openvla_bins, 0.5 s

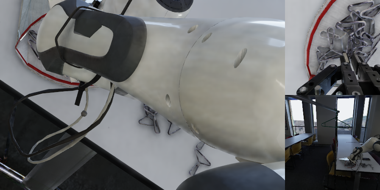R -116 -96 845, -45 12 88, -27 -96 -1, 12. Camera 696, 47 -44 -76

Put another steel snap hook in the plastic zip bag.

131 127 122 127 128 128 79
